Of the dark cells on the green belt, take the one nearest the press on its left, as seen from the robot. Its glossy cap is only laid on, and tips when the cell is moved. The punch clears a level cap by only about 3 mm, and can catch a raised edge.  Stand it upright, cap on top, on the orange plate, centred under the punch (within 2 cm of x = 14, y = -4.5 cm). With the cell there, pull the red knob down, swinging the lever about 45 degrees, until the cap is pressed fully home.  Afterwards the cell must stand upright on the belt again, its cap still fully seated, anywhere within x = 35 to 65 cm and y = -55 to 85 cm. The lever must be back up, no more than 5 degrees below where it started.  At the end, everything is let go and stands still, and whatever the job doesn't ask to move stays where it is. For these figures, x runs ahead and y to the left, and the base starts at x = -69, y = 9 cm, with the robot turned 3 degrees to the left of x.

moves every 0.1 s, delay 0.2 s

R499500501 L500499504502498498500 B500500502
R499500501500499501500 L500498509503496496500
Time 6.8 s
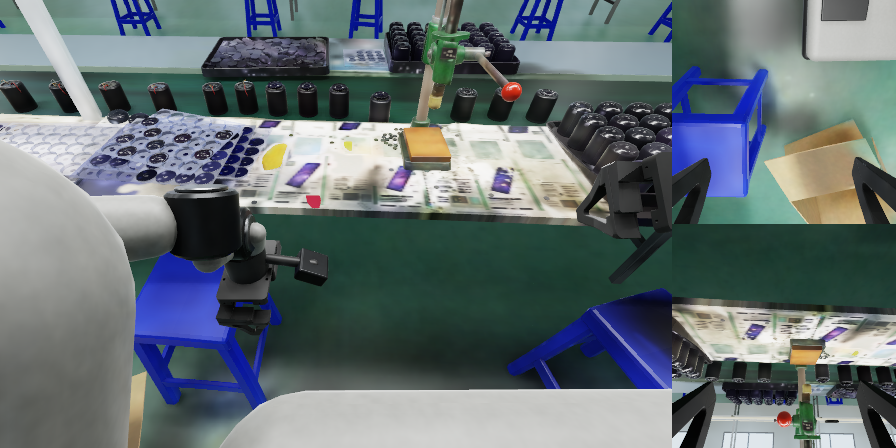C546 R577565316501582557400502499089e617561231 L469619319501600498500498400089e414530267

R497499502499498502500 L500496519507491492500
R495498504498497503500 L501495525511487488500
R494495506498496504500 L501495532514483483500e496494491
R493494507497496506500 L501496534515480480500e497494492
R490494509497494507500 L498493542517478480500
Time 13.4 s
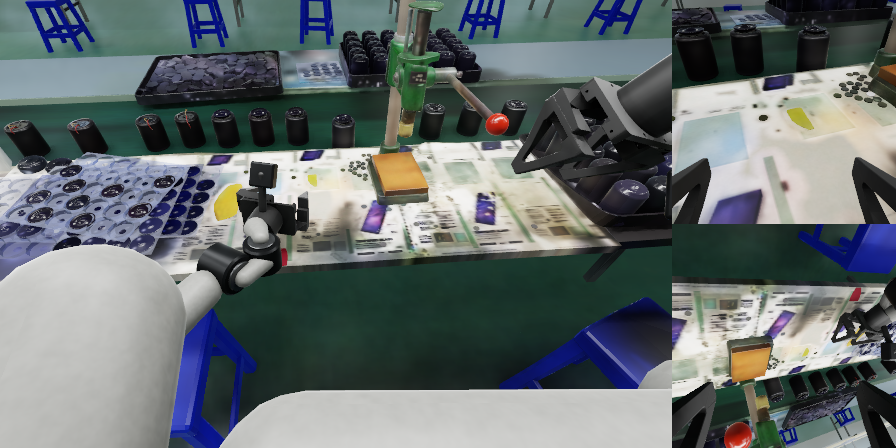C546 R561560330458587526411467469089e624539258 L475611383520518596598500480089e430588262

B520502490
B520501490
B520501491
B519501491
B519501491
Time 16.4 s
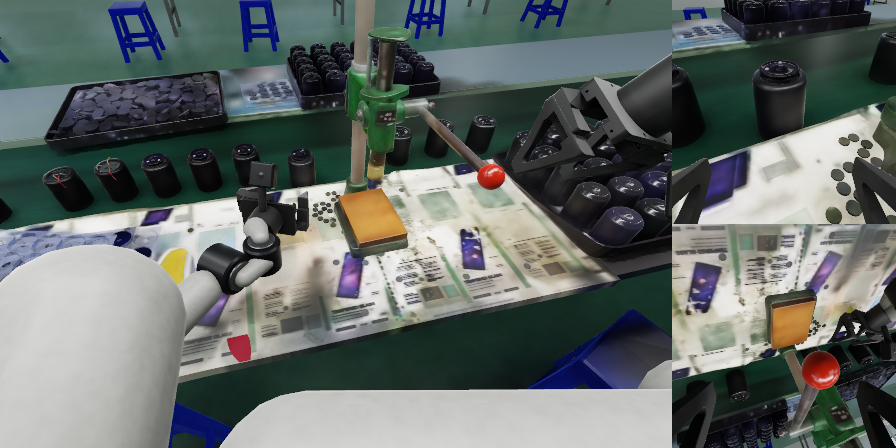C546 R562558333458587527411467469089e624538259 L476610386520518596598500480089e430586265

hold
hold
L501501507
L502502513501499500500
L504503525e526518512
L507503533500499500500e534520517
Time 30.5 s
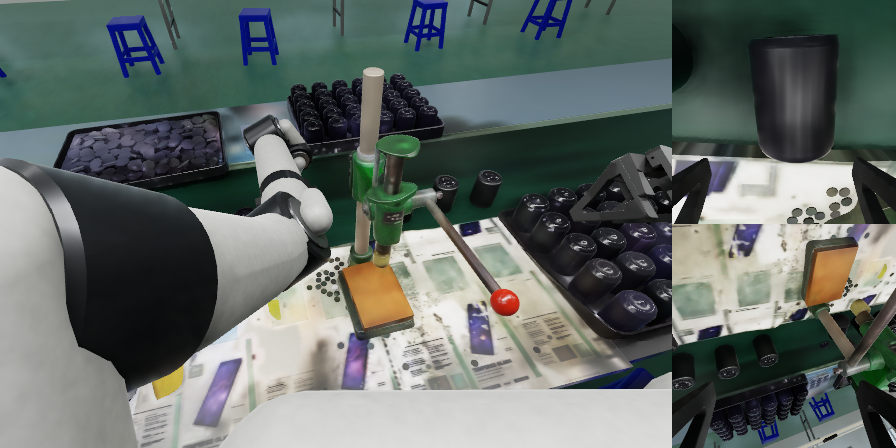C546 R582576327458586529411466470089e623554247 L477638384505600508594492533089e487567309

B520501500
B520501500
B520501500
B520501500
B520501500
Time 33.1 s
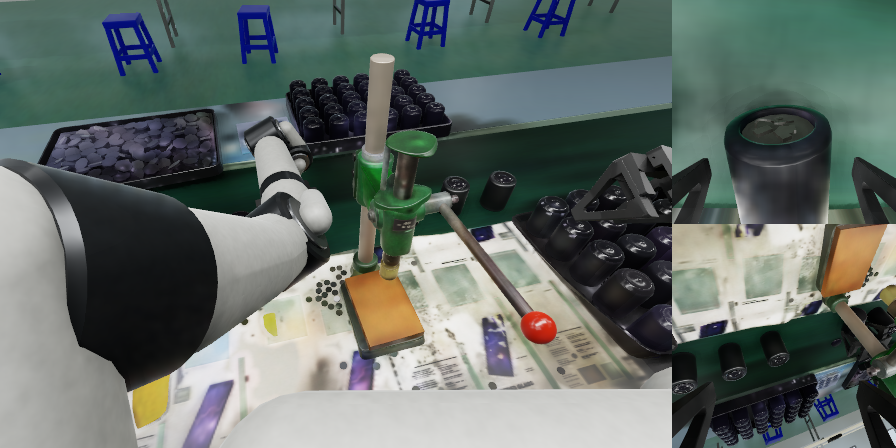C546 R582576329457585529411466470089e623554248 L476639383505600508594493534089e487567309

R497505498e500503501 L500504501e500506500
R497505498e500504501 L500504500e500507500
R497508498e500504501 L501504500e500506500
R497505498e500504501 L500504501e500506500
R497503498e500503501 L501505500e500507500
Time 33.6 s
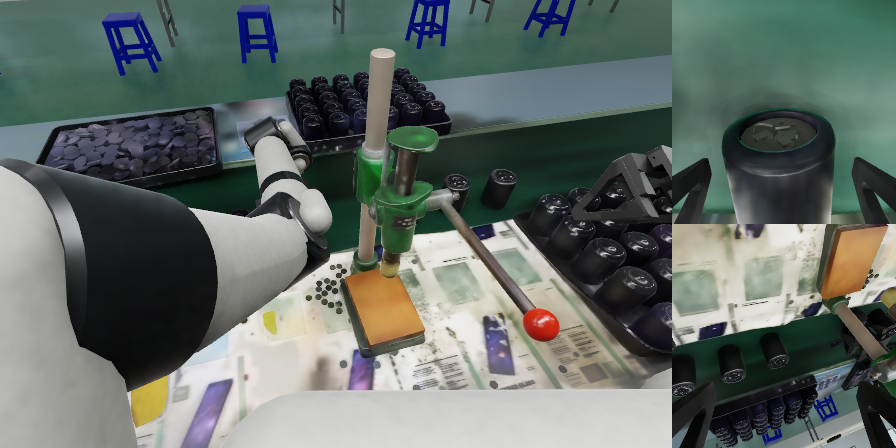C546 R582577328457586528411465470089e623554248 L476639383505600508594493534089e487567309

R497506498e500504501 L501504501e500507500
R500509499e500504501 L501503501e500505500
R499505499e500504501 L501504500e499505500
R499502499e500504501 L500504501e500506500
R497503498e500504500 L500503501e500507500
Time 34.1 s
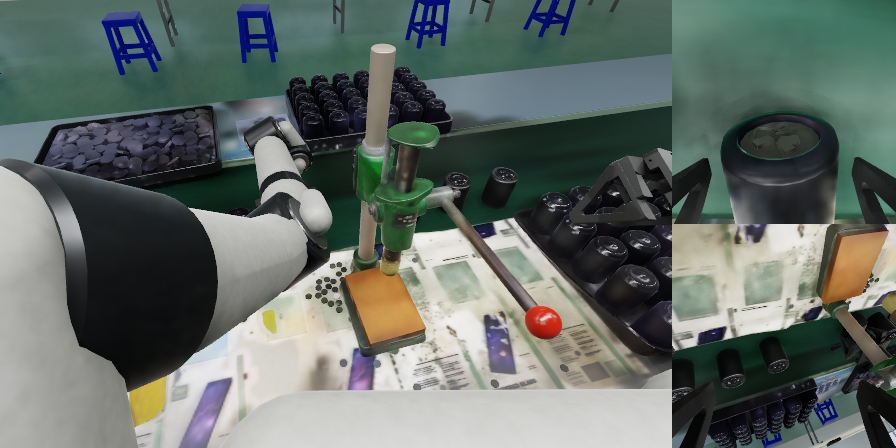C546 R581577324457586528411465471089e622554244 L476639381505600508594493533089e486567306

R497506498e500503501 L500504501e500506500
R500507499e500502501 L501502500e499503500
R499503499e500501501 Le500502500
R499502499e500501501 Le499502500
Re500501501 Le499502501
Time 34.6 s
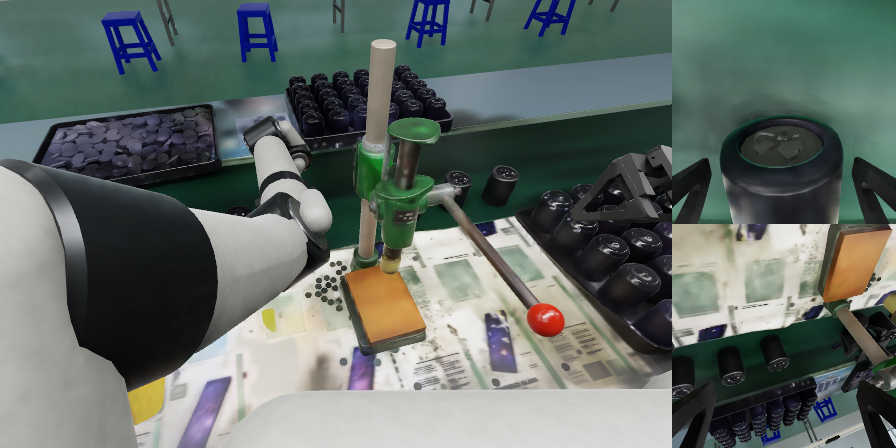C546 R581576324458586530411467470089e622554244 L476638381505600508594493533089e486567306

hold
hold
hold
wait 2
L500504500500501500464
L500506500500501500464
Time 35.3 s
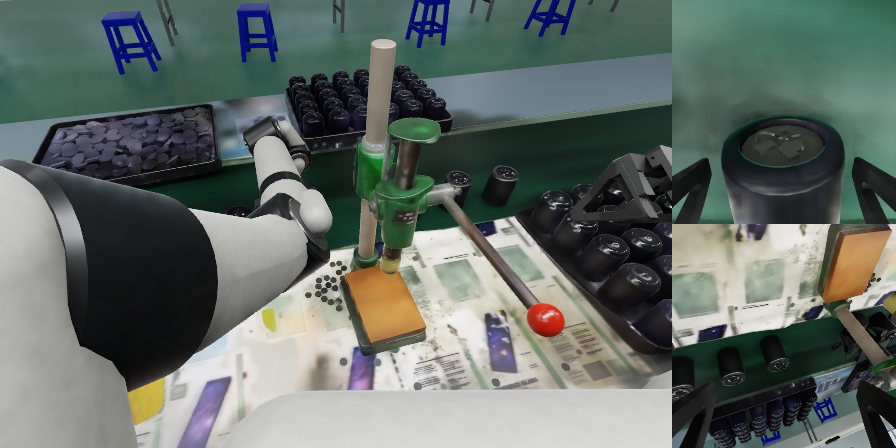C546 R581576324458586529411467470089e622554244 L476638381505600508594493533089e486567306

L500505501500500499477
L499505500500499499490e499496502
L499504500500499499490
L499504499500499500490
L500503500501500500490
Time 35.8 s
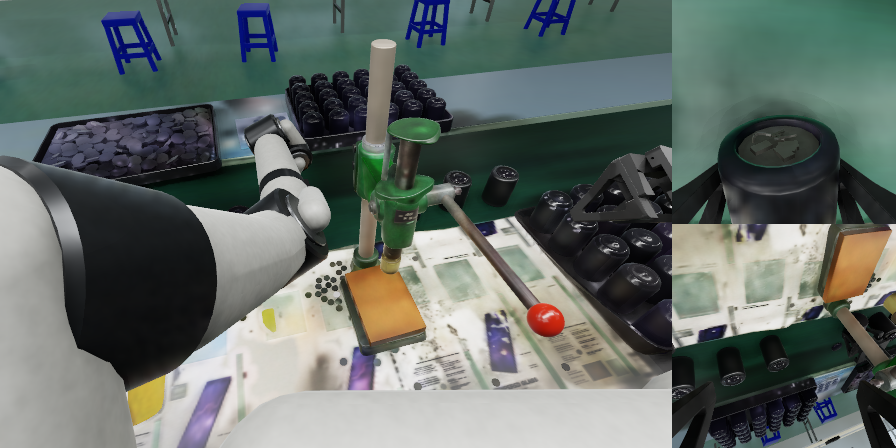C546 R581576324458586529411466470089e622554244 L476638381505600508594493532064e485566307

L498501501503500501490
L499497502506501503490
L499493504509502505490
L500487508513503506490e519529482
L498484509515503507490e516528481
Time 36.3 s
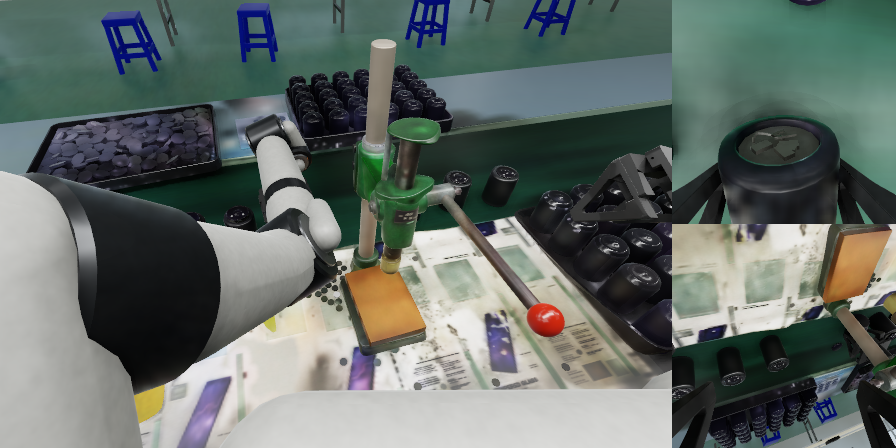C546 R581576324458586529411466470089e622554244 L474637383501599515595495531064e488572304

L497483506515502508490
L498483504516503508490
L495487500515505505490
L492490498515508503490
L490493495514511502490
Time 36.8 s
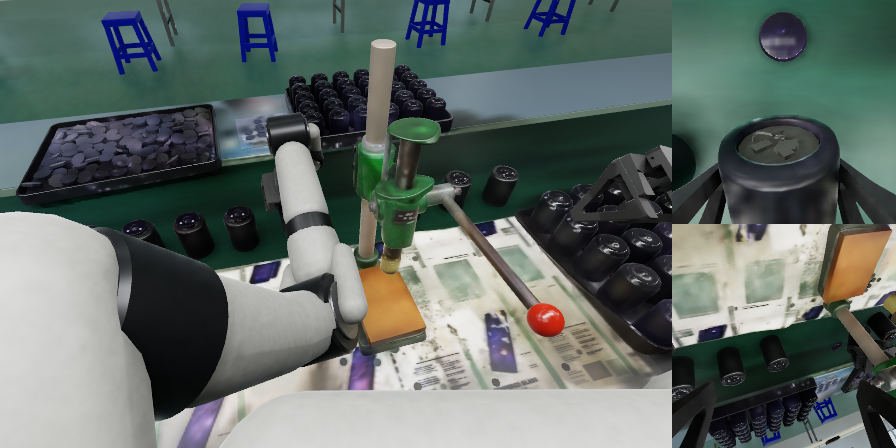C546 R581576324458586529411467470089e622554244 L475626387491591541597499524064e493587293

L494493495514513501490
L494491495514513500490
L494490494514513500490
L496490492514514500490
L498491491514514500490
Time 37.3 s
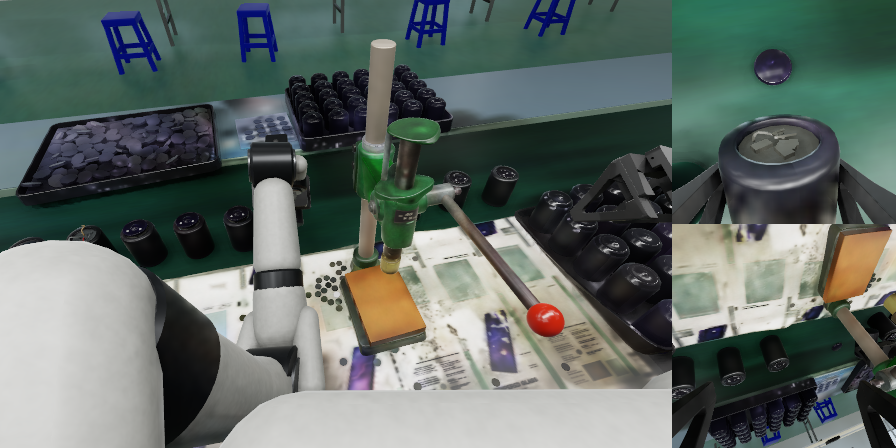C546 R581576324458586529411466470089e622554244 L472621384500578563600496504064e480601280

L498491489515514500490
L499491487514514500490
L499493484514514500490
L497493483514513500490
L500496475512514498490
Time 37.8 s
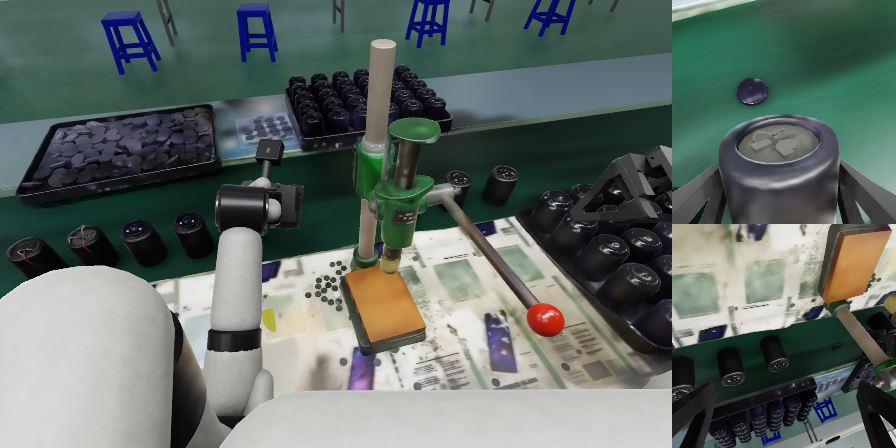C546 R581576324458586529411466470089e622554244 L473616379519560578598497479064e467609263

L503497468509516496490
L504498463508515496490
L506500463507514496490
L507502469506511497490
L506502469506511497490e454485464
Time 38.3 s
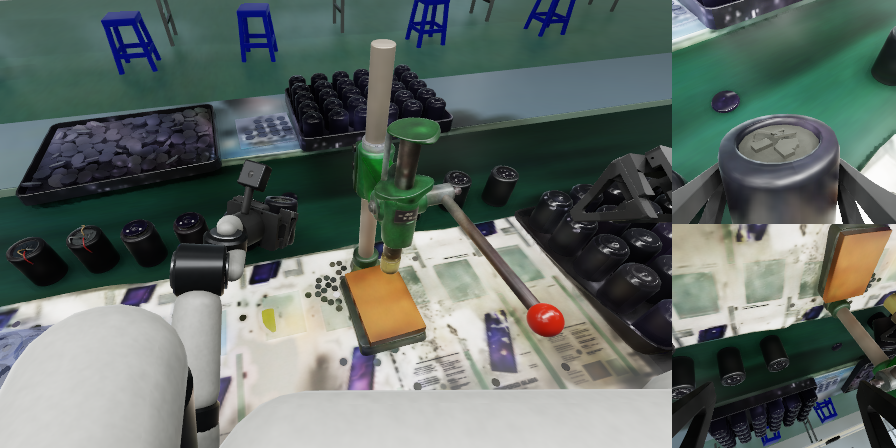C546 R581576324458586529411466470089e622554244 L474614365541543580589497455064e458611243

L507500466507512497490
L501502470505510500490
L504505468505512499490
L507502466507513497490
L506502472505511498490e491489477
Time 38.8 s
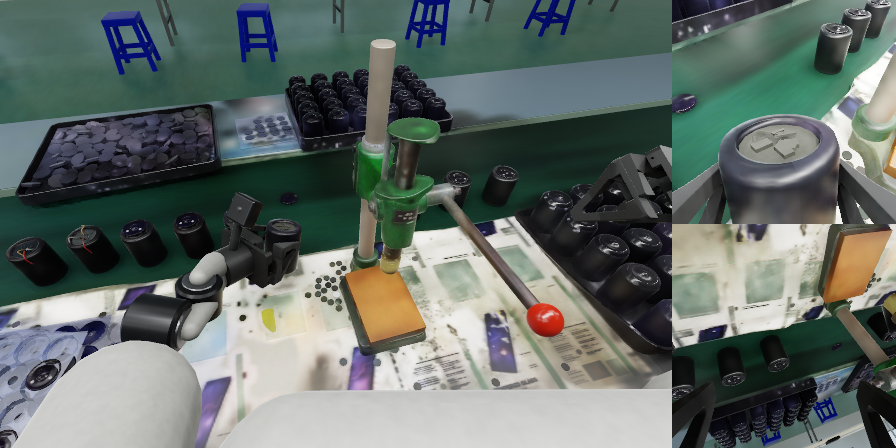C546 R581576324458586529411466470089e622554244 L477614351557533575580496440064e441604227

L506509479505509496490
L504511485508507494490
L501511490505504496490
L501514493503503496490
L501509498506504496490e498501503
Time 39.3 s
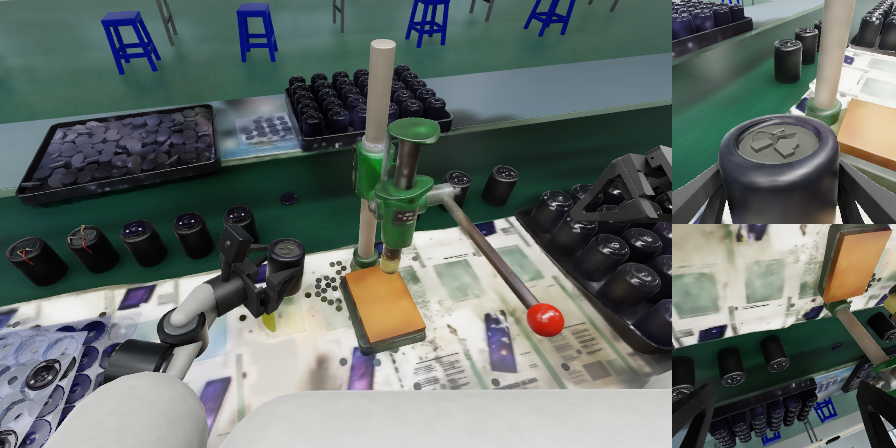C546 R581576324458586529411466470089e622554244 L479617338571519568569498428064e439599216

L501506501505503497490e496501505
L499507502
L501502502503502501490
L501503502
L500505502
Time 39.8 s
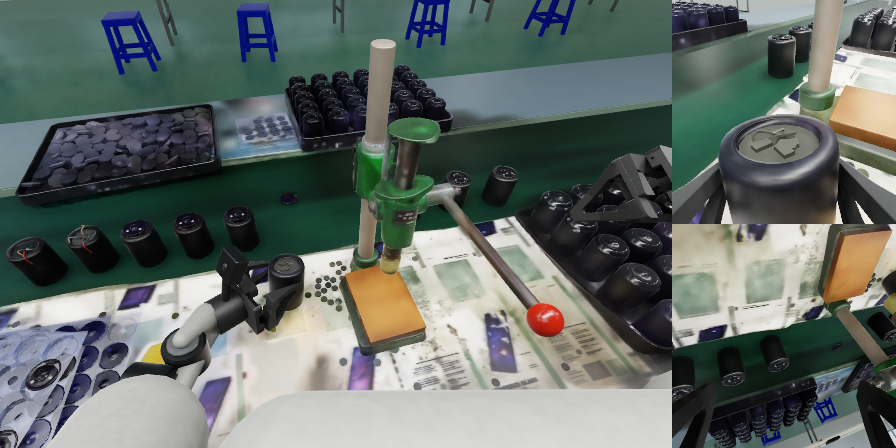C546 R581576324458586529411466470089e622554244 L479623337573513567568496426064e439600215

L501504501
L501505501e493498504
L500507501e492498504
L499507501
L498506501
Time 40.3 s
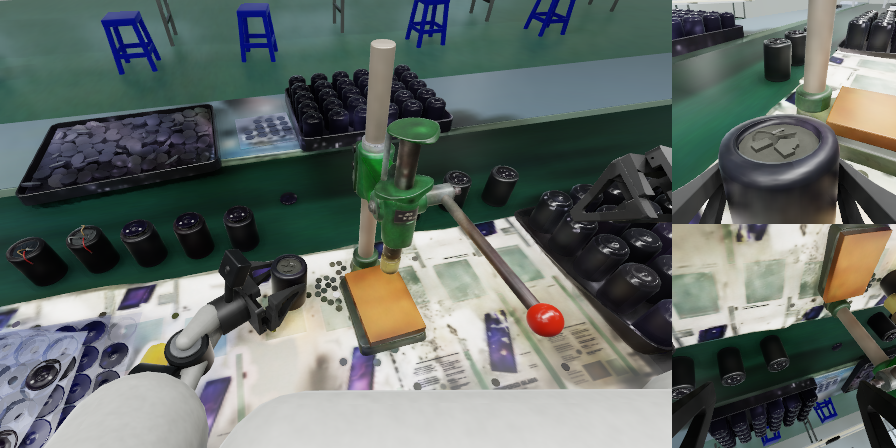C546 R581576324458586529411466470089e622554244 L480623337575511565566499425064e439600216

L498505501
L498505501
L498505501
L498505501
L498505500
L498505500
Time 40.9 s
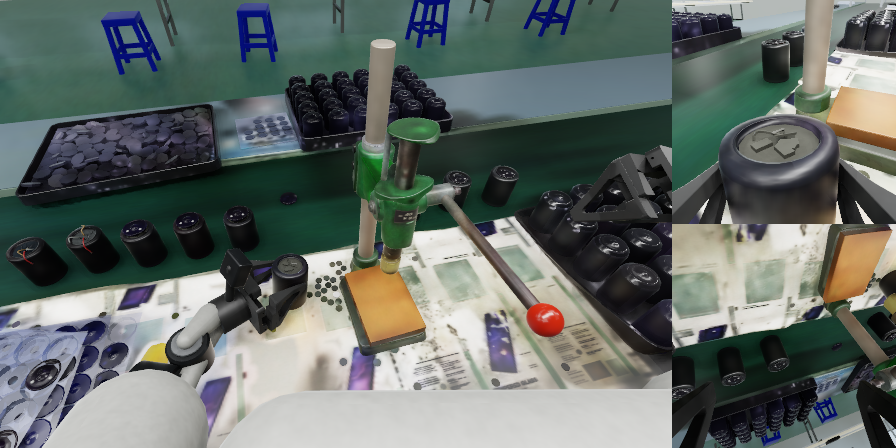C546 R581576324458586529411466470089e622554244 L481623337575510565565500424064e438599217

L498505500
L498505500499499500509
L498504500
L498504500
L499504500
L499504500
L499504500499500500514
L499504500
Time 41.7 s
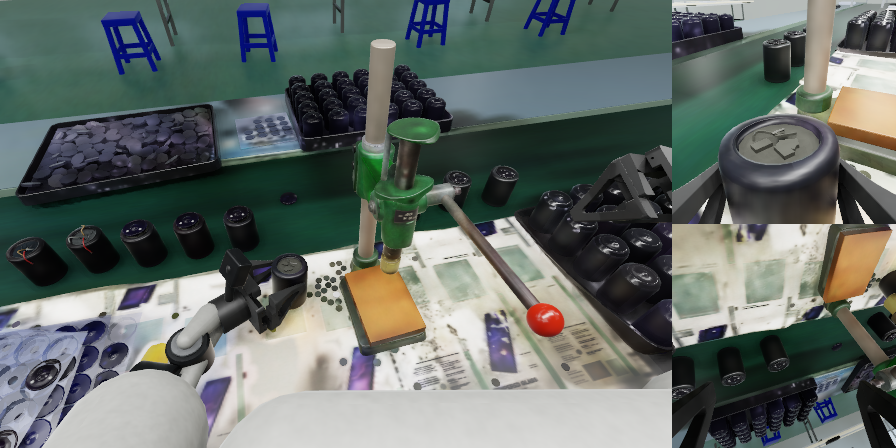C546 R581576324458586529411466470089e622554244 L480623337575510565566500424065e438599217

hold
L502497500501500500492
L502498500501500500491
L501499500500500500494
hold
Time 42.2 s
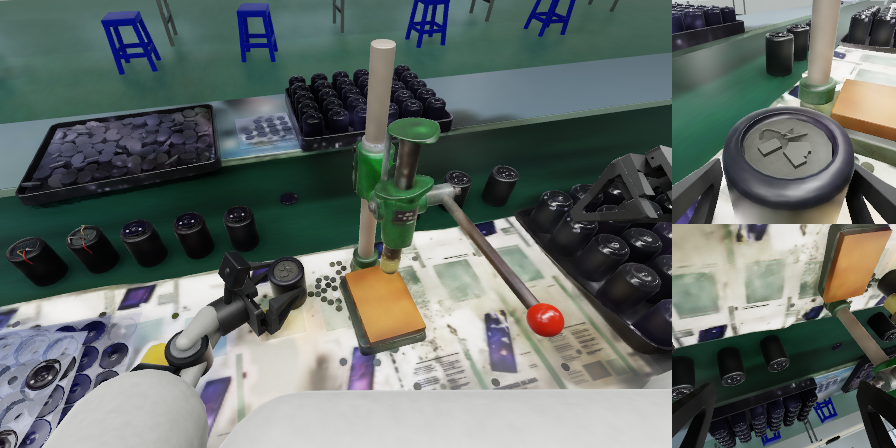C546 R581576324458586529411466470089e622554244 L479625337574512566566498425074e438599217

hold
hold
L499501500500500500514
L500501500500500500514
L500501500500500500509
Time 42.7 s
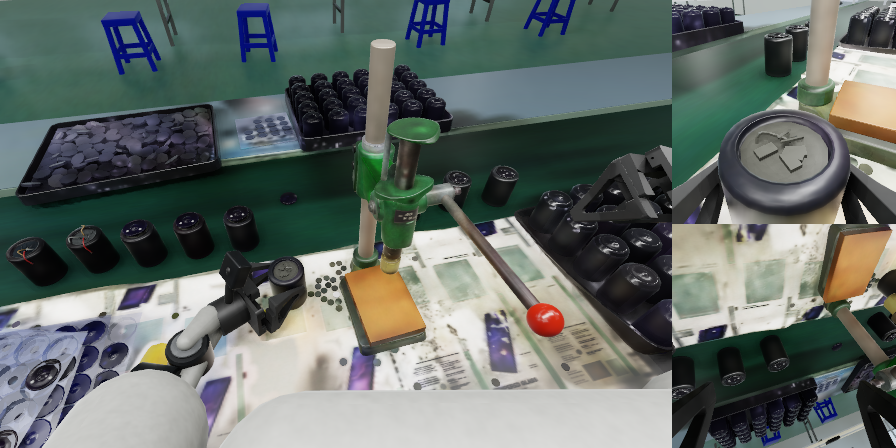C546 R581576324458586529411466470089e622554244 L480625337575512565566498425070e438599217

hold
hold
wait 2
L500497500500499500509
L500492500500497501509
L499480501500493502505
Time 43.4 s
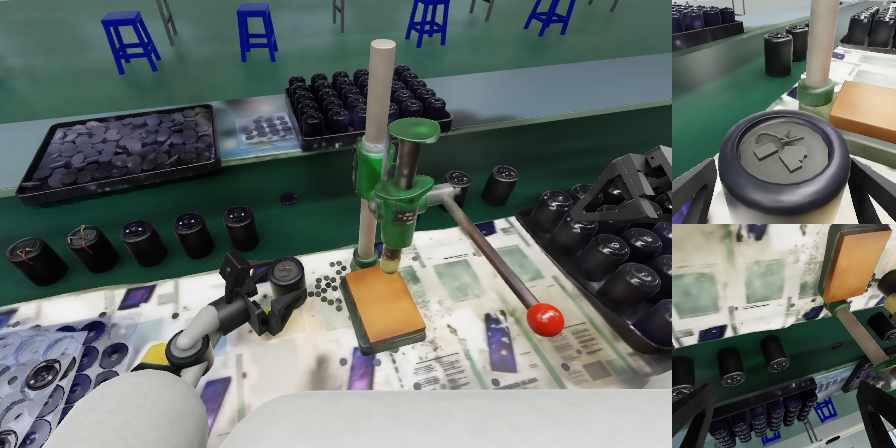C546 R581576324458586529411466470089e622554244 L480625337575512565566498425081e438599217

L498472502499490502500
L498466511498487501500
L496468520496484501500e429449537
L494479530496485502500e424449553
L495489539494488506500e437458564
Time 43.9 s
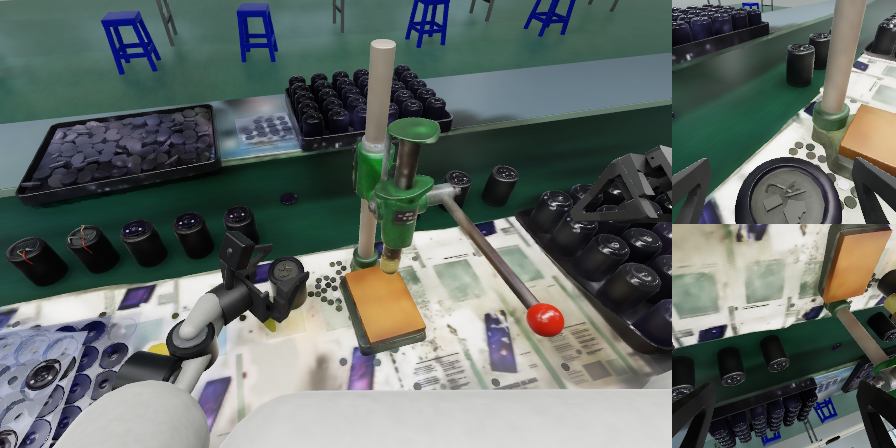C546 R581576324458586529411466470089e622554244 L479613339563516576578498437089e437597216

L496495536495492506500
L492496536496492503500
L492499538496490502500
L493494539497490502500
L492491540498490502500
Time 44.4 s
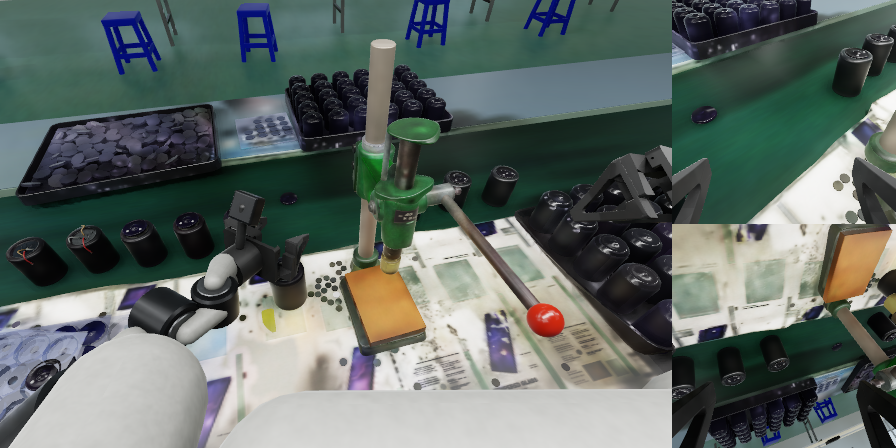C546 R581576324458586529411466470089e622554244 L477611355546527584588497453089e420587236

L492493541497490502500
L493495539497491503500
L494495539497490503500e527518533
L494499540496488503500e535521534
L498501534496489501500
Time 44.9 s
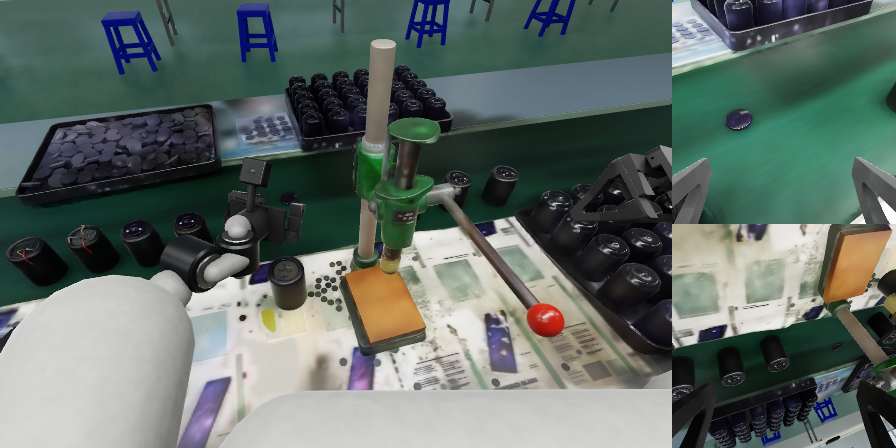C546 R581576324458586529411466470089e622554244 L474611371532536588594497467089e425590251

L500504532492493501500
L497508533488494503500e529502540
L496512533485496503500e531499543
L502511530484499501500
L500513527483500501500
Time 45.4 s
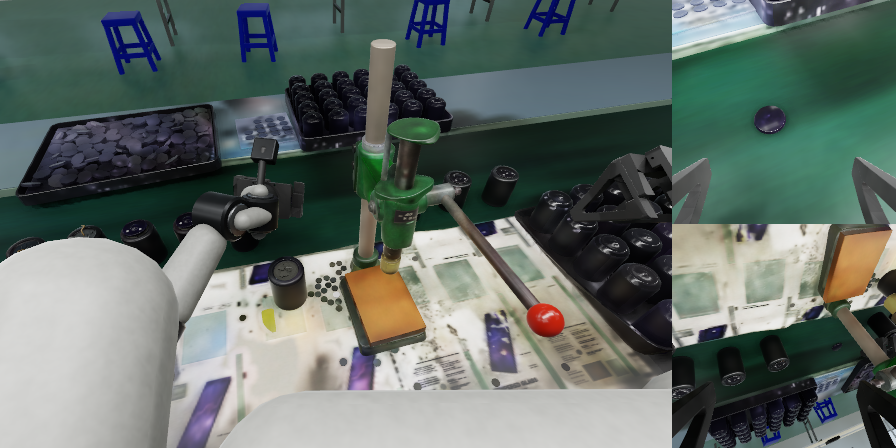C546 R581576324458586529411466470089e622554244 L470617387513554583599501484089e439595269

L500513524483500502500e525482541
L507506515490501500500e523493525
L509505513492500498500
L503511511490500500500
L500511513490500501500
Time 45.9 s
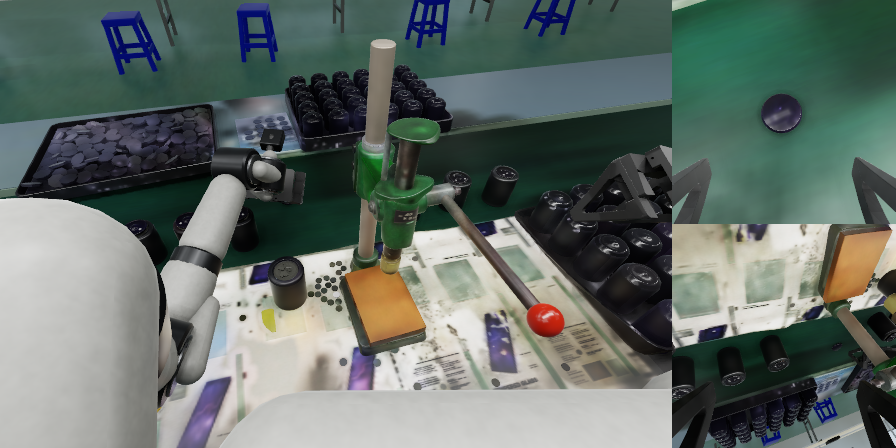C546 R581576324458586529411466470089e622554244 L468625397509574566599501486089e450589286

L504501511495501500500
L508501508496502500500e514492513
L506506506495501500500e515492512
L506506506495500499500
L504502506496501499500
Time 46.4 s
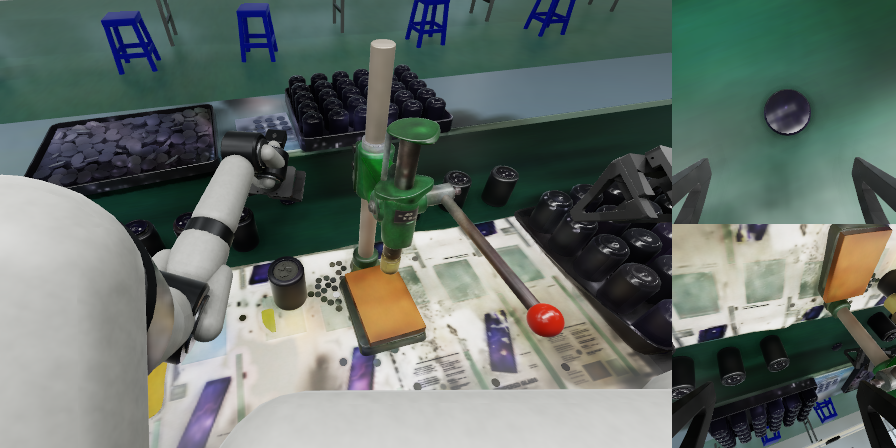C546 R581576324458586529411466470089e622554244 L467630400506583556599502487089e454582294

L503499507497501499500
L504499506
L506501506498501499500
L505502506497501499500
L504500506
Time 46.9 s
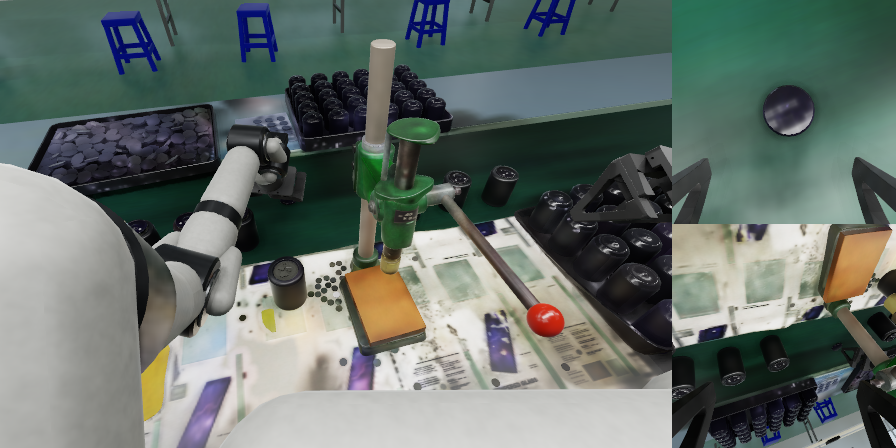C546 R581576324458586529411466470089e622554244 L466633401505587549599501487089e457577299

L506495506e506498504
L505498504
L505498503
L506501501
L505500501
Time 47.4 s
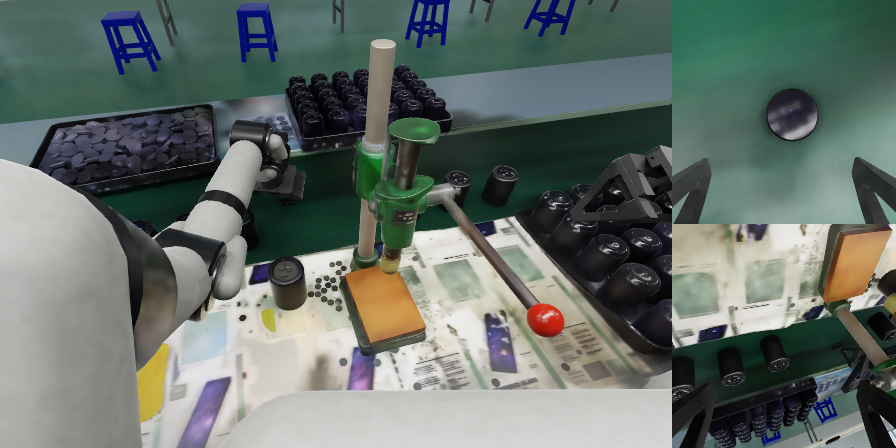C546 R581576324458586529411466470089e622554244 L466633403505588548599502487089e459574301

L504500501
hold
hold
hold
hold
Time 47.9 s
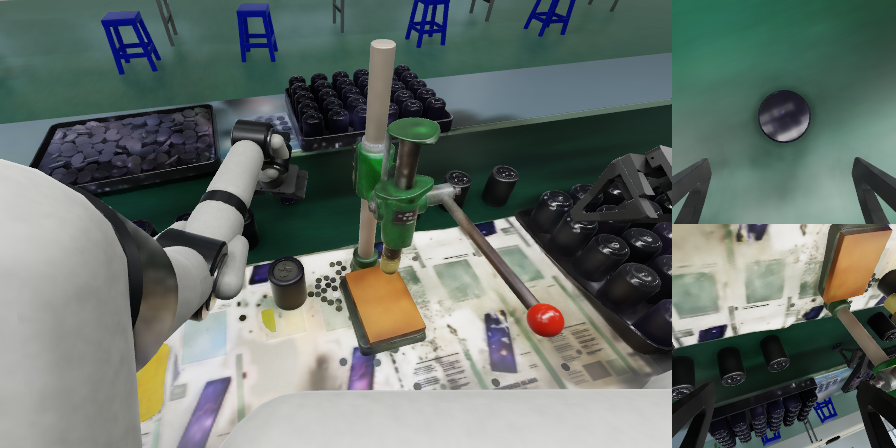C546 R581576324458586529411466470089e622554244 L467633403506588548599500486089e460574301

L500502502501500500494
L501503504502500500494
L501503506
L501505505502500500500
L501504505503500500500
L501502506503499500500
L501503505502499500493
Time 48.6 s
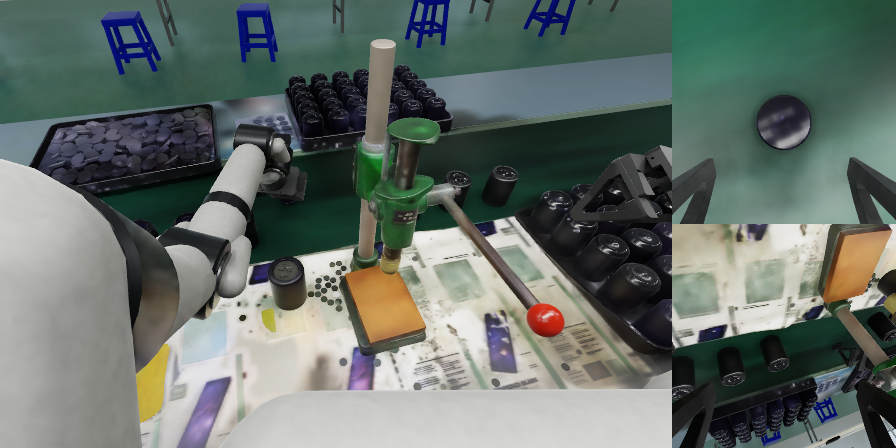C546 R581576324458586529411466470089e622554244 L468634404507587550599500486083e461574302

L501504505503500500493
L499504505
L499504505503500500500
L500505504
L501503506503500499500
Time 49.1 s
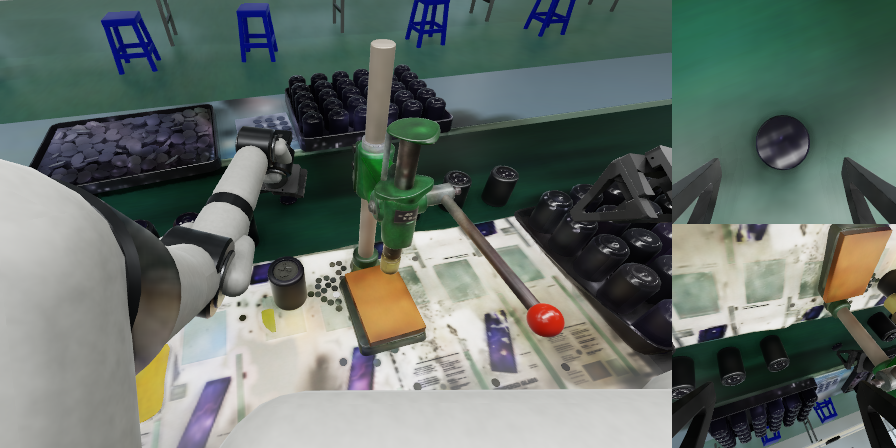C546 R581576324458586529411466470089e622554244 L468634407507584554599501486076e462574302

L502505505502500499493
L501504505503500500493
L501504505
L501504506503500500500
L502505505
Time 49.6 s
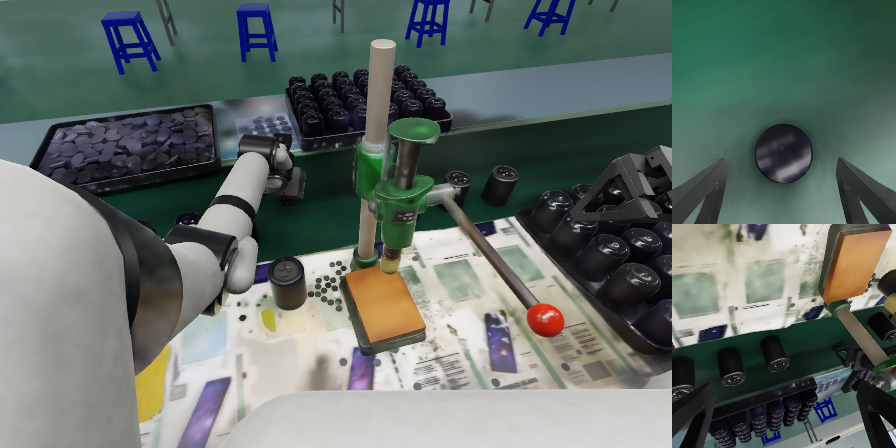C546 R581576324458586529411466470089e622554244 L468636409507582557599500487069e463573302

L501502504
L501504502501500500493
L502502505501500500493
L501503505
L502503503
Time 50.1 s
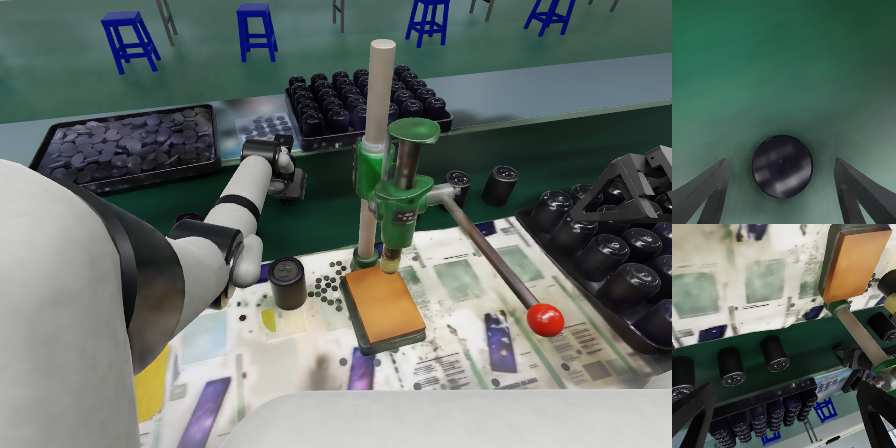C546 R581576324458586529411466470089e622554244 L469638411507580559599501487064e464572304

L502501504
L501503503
L500504501
L502502501
L502501502
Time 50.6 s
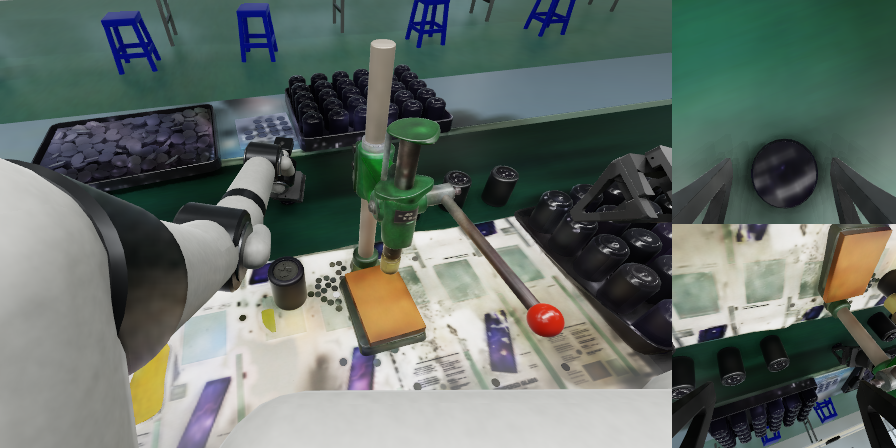C546 R581576324458586529411466470089e622554244 L469641412507581559599501487061e467568306

L500502502
L500503501
L501502502
L502502502
L502502502
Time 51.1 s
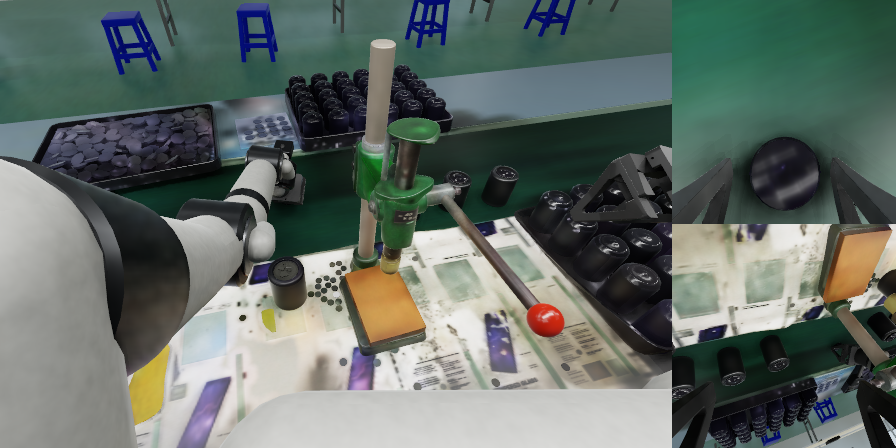C546 R581576324458586529411466470089e622554244 L469642412507581559599501487061e469567307

L502502502
L502504501
L503504500
L503506500
L502506500
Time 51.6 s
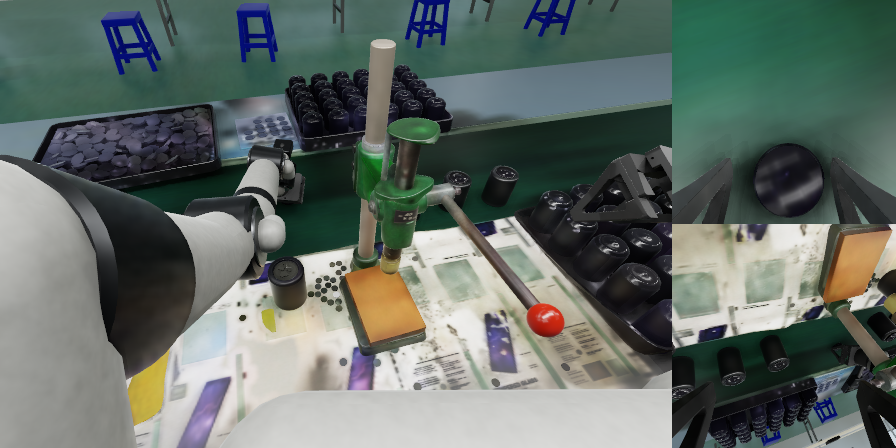C546 R581576324458586529411466470089e622554244 L468642413507580559599501487061e471566307

R502502501 L500506500
R504502501 L500507499
L500508499
L501509498
L500500500
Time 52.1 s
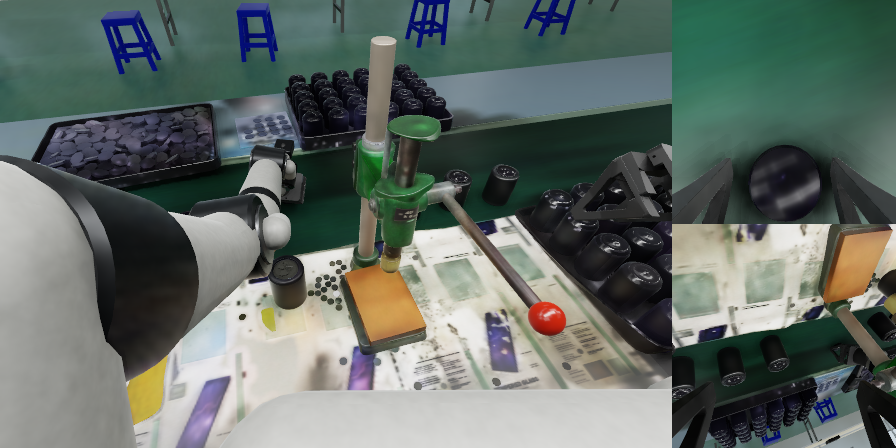C546 R583573326457586529411467468089e625551246 L469640413506580560599501489061e475564307

L500500500
hold
L500502499
hold
L501502497
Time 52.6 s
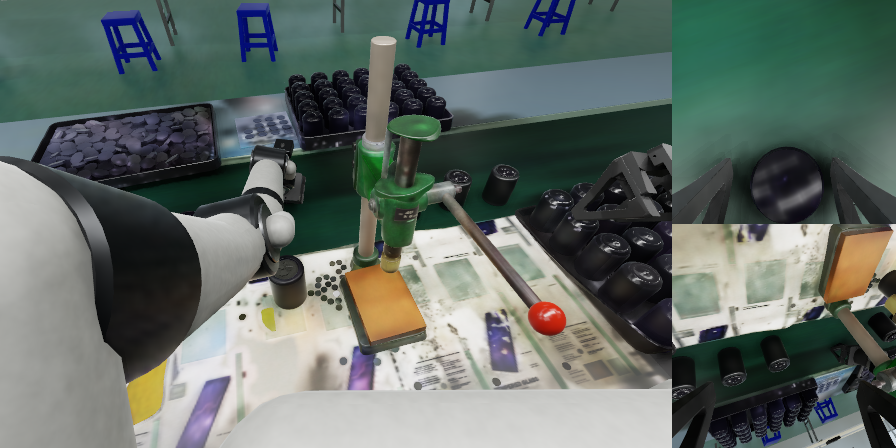C546 R583573326458586529411467469089e625551246 L469640413506580560599501489061e477564307

L501502495
L502500495
R495496499 L501500496
R496496500 L501500498
R498501500
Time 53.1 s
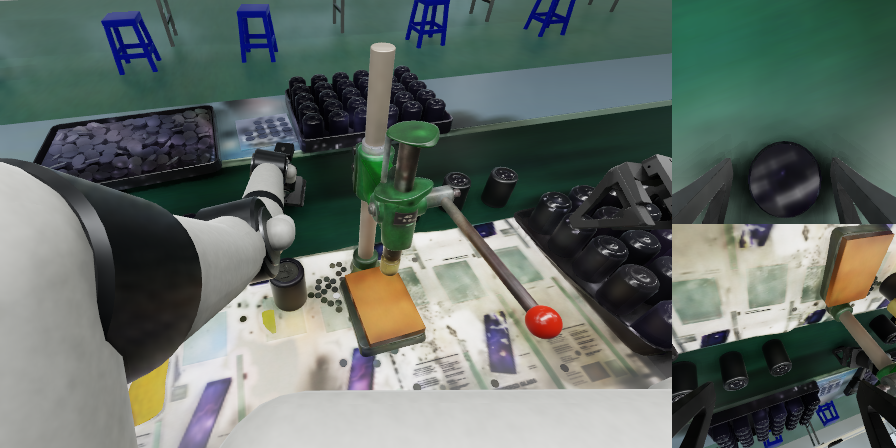C546 R582578324458586528411466471089e622554243 L469644413507580560599501487061e474568307

R499503500
R500502500
hold
hold
hold
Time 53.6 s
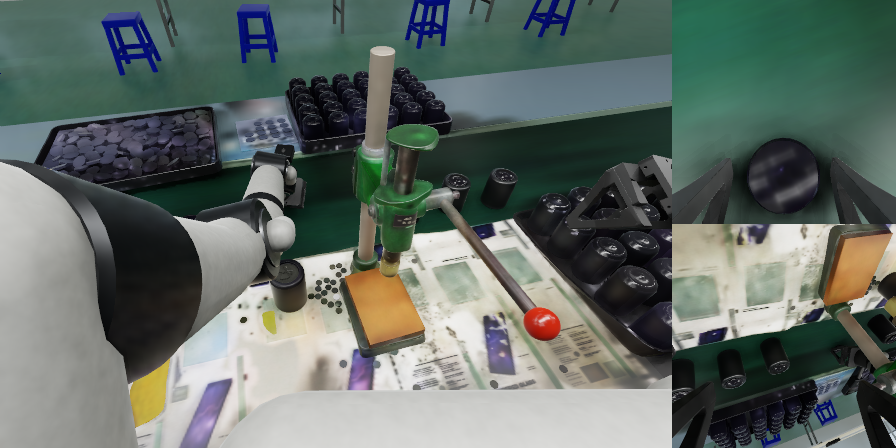C546 R582579328458586528411466469089e623554248 L469645415507580559599501488061e475568309

hold
L500500499500500500485
L500500499500500500485
L499500499500500500491
hold
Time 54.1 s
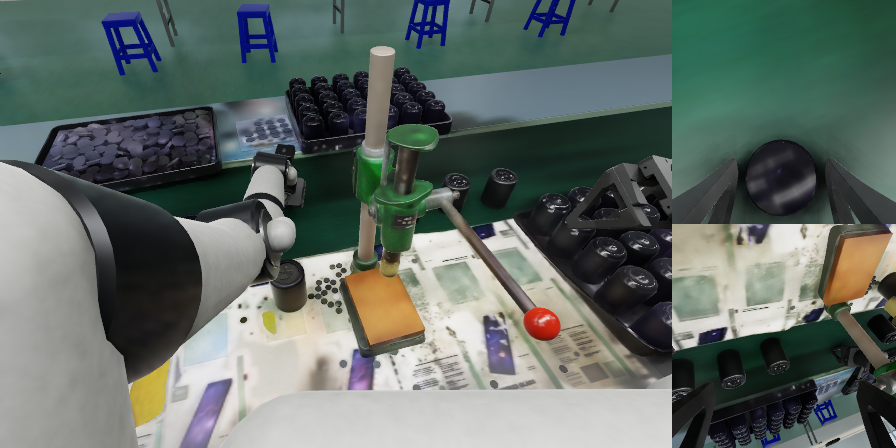C546 R582579328458586528411466469089e623555247 L469645415507580560599500488050e475569309

L498500499
L498500499
L498500499500500500493
L498499499500500500493
L498500499500500500494
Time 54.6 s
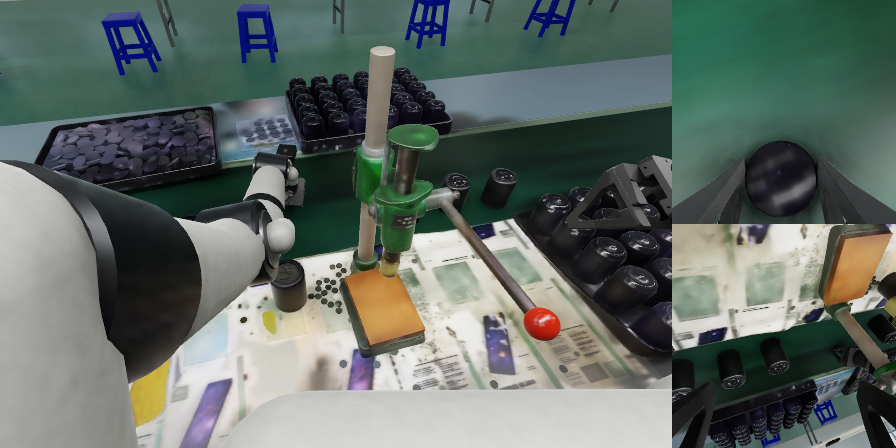C546 R582579328458586528411466469089e623555247 L470645415508580560599500487045e475569309

L498499499500499501495e504498500
L498499500500499501495e505498501
L499499500500500500504e505498501
Le505498501
Le505498500
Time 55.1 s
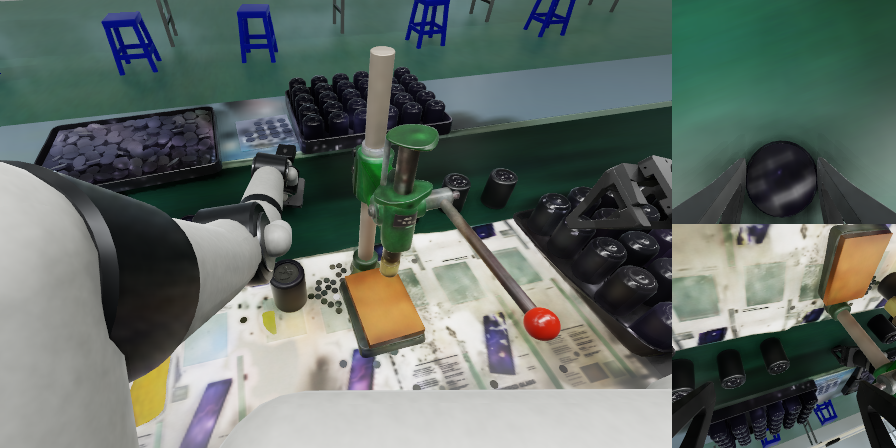C546 R582579328458586528411466469089e623555247 L470645415507579560599500488044e474569309

Le506498500
Le506498500
L501495499e505493500
L501491498e505488499
R500496499 L502486496
R500494501 L505480497
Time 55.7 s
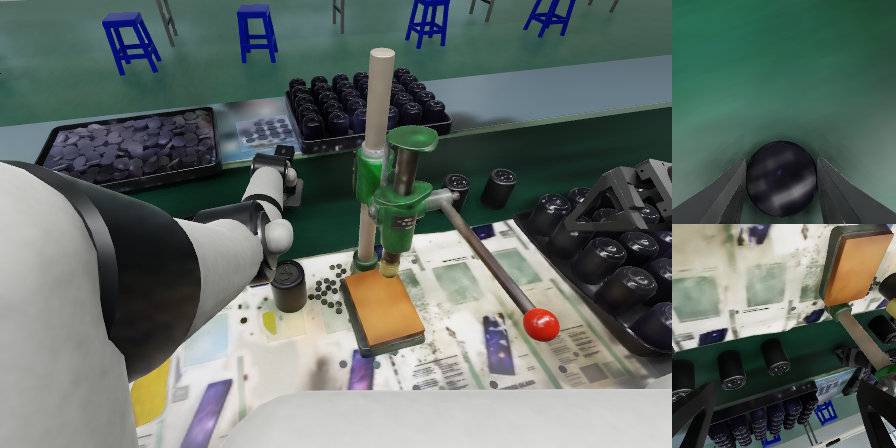C546 R582580328458586528411466469089e623554247 L468646414506580560599502489044e474568309

R499496500 L504481500
R499497500e500497501 L502484503e491521489
Re501503502 L498491504e491527489
R503509501 L495500501
R505509501 L496505498
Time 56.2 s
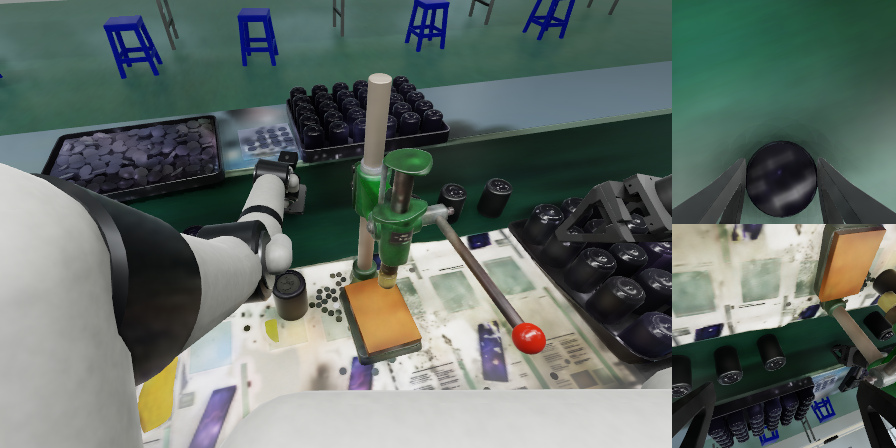C546 R580582325457585529411466469089e621555243 L471645412509580559599500486044e472571305

R503504501 L500498503
R502502501 L500495504
R501501501 L500495503
L500498501
hold
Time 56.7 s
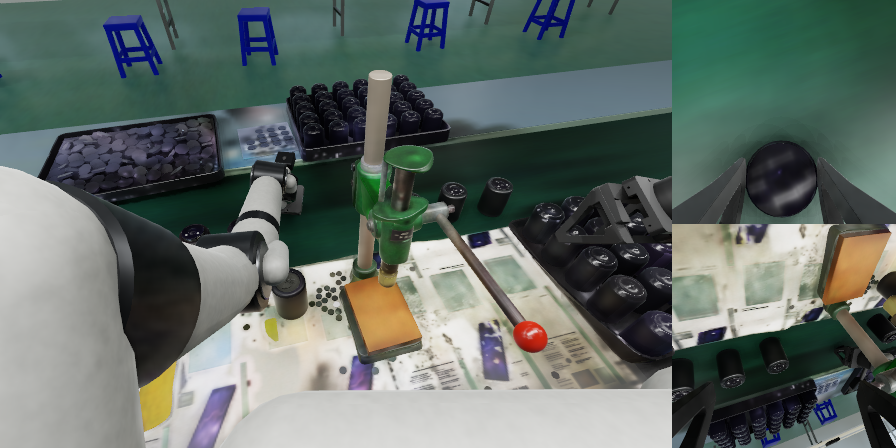C546 R583583324457586528411466469089e624555243 L470646409507580559599500488044e474574302

L501504498
L501502499
hold
L501503499
L500503499
hold
